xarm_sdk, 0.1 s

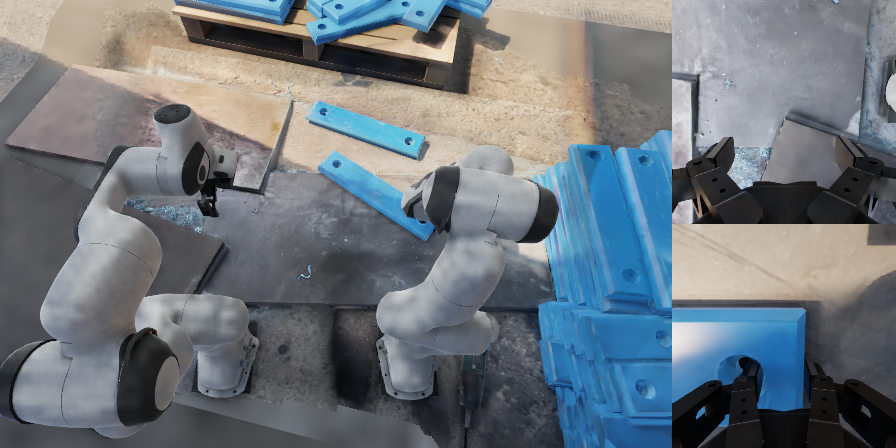R 410 -393 32, 0 -1 -100, -60 -80 1, 34. L 329 274 311, 0 1 -100, -100 3 0, 85. Camera -172 -43 1160, 45 -1 -89, 1 -100 2
right.set_servo_cartesian([409.9, -392.9, 31.8, 179.7, -0.1, -37.1])
right.set_gripper_position(341)
left.set_servo_cartesian([329.3, 274.3, 310.8, 179.8, 0.4, -91.5])
left.set_gripper_position(850)

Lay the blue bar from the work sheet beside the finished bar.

right.set_servo_cartesian([418.4, -384.4, 73.9, 176.2, -0.1, -37.6])
right.set_gripper_position(0)
